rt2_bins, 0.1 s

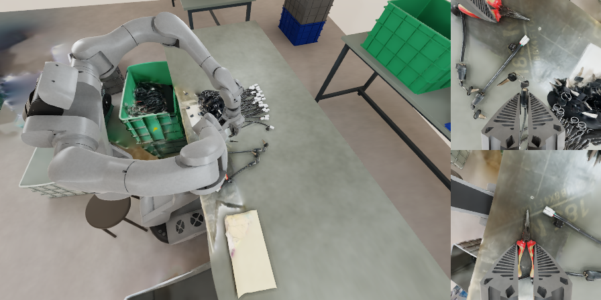R 389 -80 16, 0 -1 -100, 96 29 0, 40. L 543 91 64, 12 7 -99, -48 88 1, 18. Camera 302 -506 949, 15 49 -86, 96 -29 1

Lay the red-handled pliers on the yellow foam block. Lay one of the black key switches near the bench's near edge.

0 128 128 128 127 128 128 255 128 128 128 128 128 128 255
